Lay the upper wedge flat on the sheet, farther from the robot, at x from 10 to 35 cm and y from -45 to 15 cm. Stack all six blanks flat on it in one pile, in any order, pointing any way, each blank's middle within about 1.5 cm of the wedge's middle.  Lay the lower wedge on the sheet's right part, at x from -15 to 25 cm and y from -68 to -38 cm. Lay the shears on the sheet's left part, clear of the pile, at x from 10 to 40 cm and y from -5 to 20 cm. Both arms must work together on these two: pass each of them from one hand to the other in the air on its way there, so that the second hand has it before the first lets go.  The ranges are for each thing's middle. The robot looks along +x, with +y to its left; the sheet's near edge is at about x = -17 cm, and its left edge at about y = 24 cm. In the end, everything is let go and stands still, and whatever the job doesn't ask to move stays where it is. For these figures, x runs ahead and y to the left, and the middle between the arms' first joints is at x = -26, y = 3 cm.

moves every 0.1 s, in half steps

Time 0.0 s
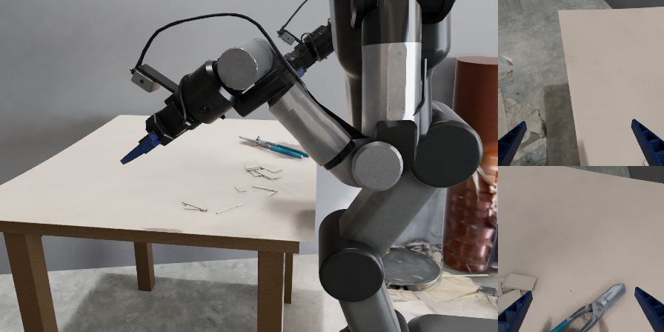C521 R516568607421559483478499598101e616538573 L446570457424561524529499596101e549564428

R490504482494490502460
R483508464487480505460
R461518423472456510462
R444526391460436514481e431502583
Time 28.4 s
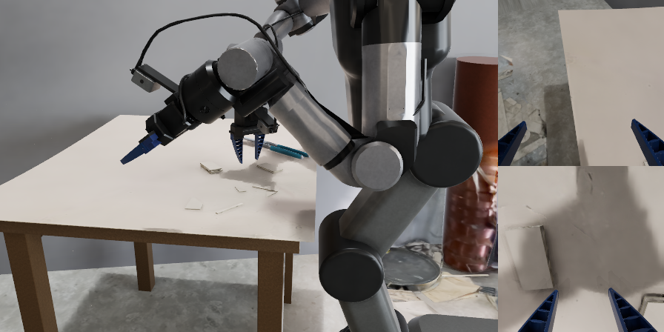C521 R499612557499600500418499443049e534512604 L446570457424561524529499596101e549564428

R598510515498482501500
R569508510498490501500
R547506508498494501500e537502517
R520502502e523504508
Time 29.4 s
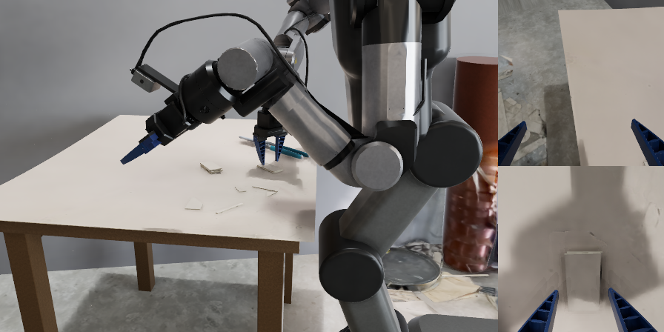C521 R514615559498600499423497436049e545511610 L446570457424561524529499596101e549564428

R501526497
R503522497
R501514497
R502510499
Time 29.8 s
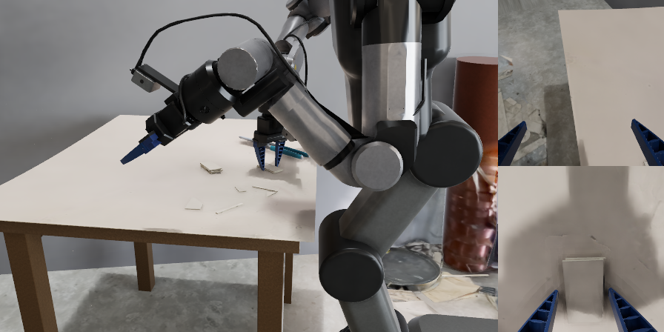C521 R514619559498600499423498437049e544514609 L446570457424561524529499596101e549564428

R501506497
R501504497
R501502497
R501502497
R501502497
R501502497
R501502497
R501502497
R501502497500500500480
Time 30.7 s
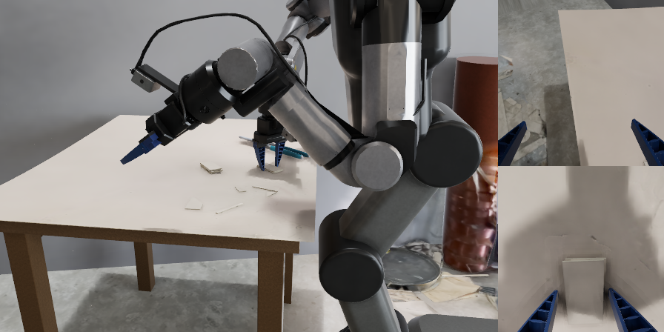C521 R514619559498600499423498437046e544514609 L446570457424561524529499596101e549564428

R501502497500500500480
R501502497499500498489
R501502497499500498495
R498486496500500500495
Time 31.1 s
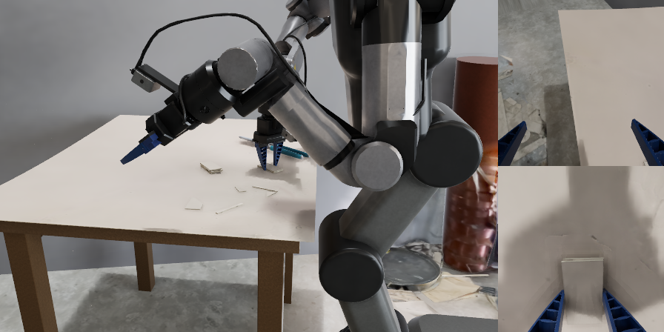C521 R514619559498600499422498437035e544514609 L446570457424561524529499596101e549564428

R497468497500500500495
R456452499502508499505
R418448502504514498500
R383464495501516502500
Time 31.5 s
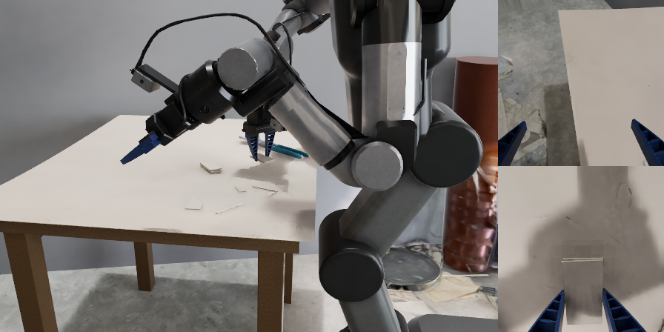C521 R505611559501600500418501443035e539511607 L446570457424561524529499596101e549564428

R373486492499516503500
R373496492500516504500
R376496494500518504500
R393504493499516503500
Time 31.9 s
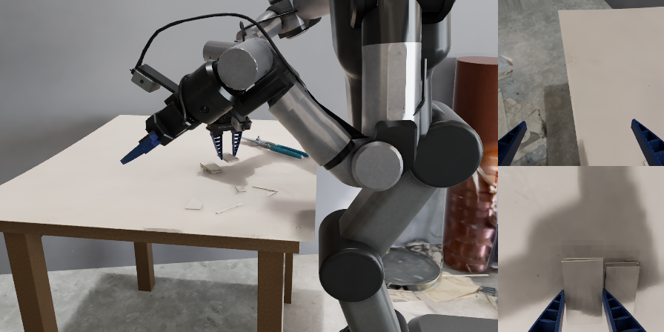C521 R481611558499600499412499453035e528514599 L446570457424561524529499596101e549564428

R409512495499512503500
R448520496499506503500
R476522495
R495516498
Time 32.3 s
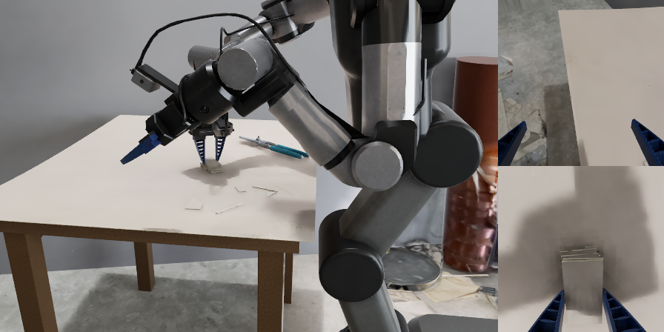C521 R472614558498600499410498457035e523517593 L446570457424561524529499596101e549564428

R502508499
hold
hold
hold
R499500498500500500522 L500500500500500500460
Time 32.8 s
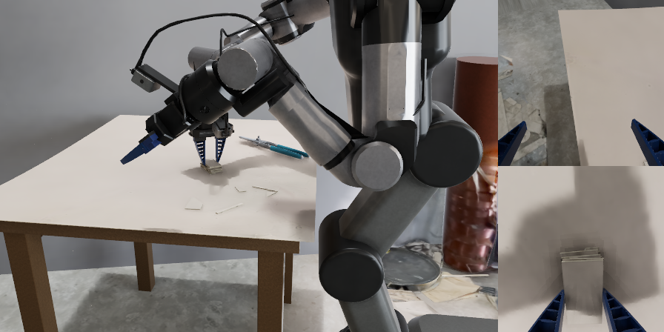C521 R472615558498600499410498457035e523518593 L446570457424561524529499596101e549564428

R499498498500500500522 L500500500500500500460
R499482498500498500514 L502504506493512505465e505488444
R499466498 L506508508485526511484e509478414
R496456495506462504500 L518522516467554518494
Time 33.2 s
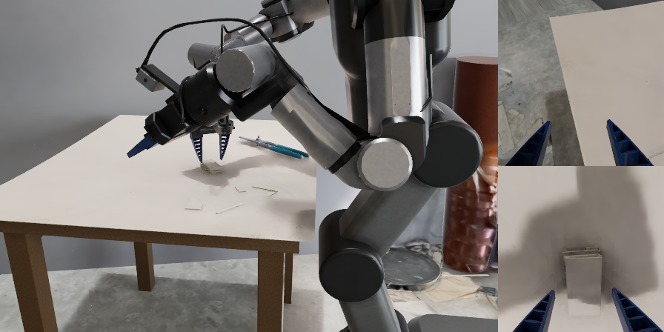C521 R472611557498600500413498451056e523516594 L446571459424557531544509589053e550560416

R497454493509428507500 L522528526455578528500
R500460480512416508500 L523534525450584530500
R502468473513416510500 L525536522450582530500
R503480462507414512500 L523536525450584532500
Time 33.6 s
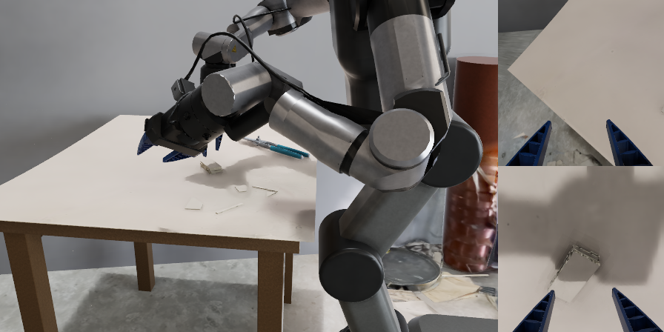C521 R473605552490599504457499410056e522511595 L451576465438556554578549539053e548547395

R503490460504416514500 L521534524450584532500
R505496459504416514500 L518532523455582536500
R506496458503416512500 L518530523459582541500
R506496458498416512500 L519536520459582541500
